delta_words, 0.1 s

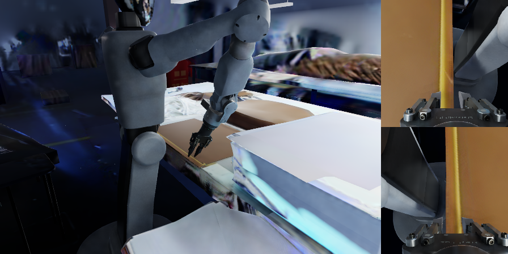R -4 493 998, -43 88 18, 82 29 50, 31. L -214 491 1338, -3 88 -47, -81 -30 -50, 30. Camera 515, -1 34 94, 100 2 0

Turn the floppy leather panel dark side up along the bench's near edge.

R right 1 near 1 tipaway 0 open 1 L left 1 down 1 away 2 tipaway 0 open 1
